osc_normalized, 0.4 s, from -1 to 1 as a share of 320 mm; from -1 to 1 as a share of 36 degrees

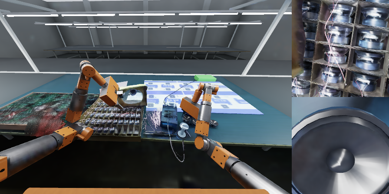R 563 -316 66, 4 3 -100, -85 -53 -5, 59. L 556 169 234, 27 -35 -90, -96 -12 -24, 88. Base. Camera 54 0 612, 83 0 -56, 0 -100 0

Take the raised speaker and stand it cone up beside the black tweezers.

[0.001, -0.002, -0.069, -0.037, 0.052, 0.013, 0.59, 0.049, -0.040, 0.037, 0.120, -0.068, 0.067, -1.00, 0.000, 0.000, 0.000]
